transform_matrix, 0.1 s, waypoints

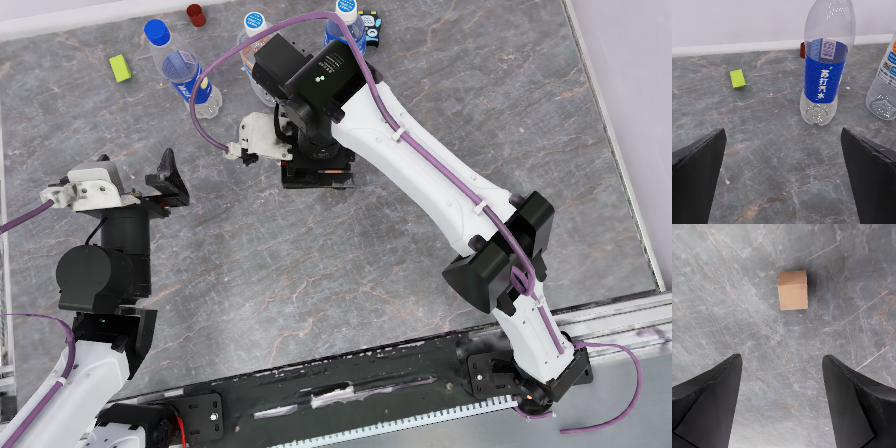R 358 -31 109, -2 15 -99, 100 -9 -4, 60. L 386 248 179, 100 -2 -1, -2 -100 -2, 84. Camera 145 -5 753, 19 -2 -98, -14 -99 0
right matrix: 0.097 0.995 -0.025 0.358 0.985 -0.092 0.147 -0.031 0.144 -0.038 -0.989 0.109; gripper: 0.060
left matrix: 0.007 -0.020 1.000 0.386 -0.023 -1.000 -0.020 0.248 1.000 -0.023 -0.007 0.179; gripper: 0.084

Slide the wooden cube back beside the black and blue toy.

right matrix: 0.025 0.999 0.038 0.367 0.999 -0.026 0.021 -0.025 0.022 0.038 -0.999 0.068
left matrix: 0.019 -0.098 0.995 0.370 -0.014 -0.995 -0.098 0.257 1.000 -0.012 -0.020 0.186; gripper: 0.085
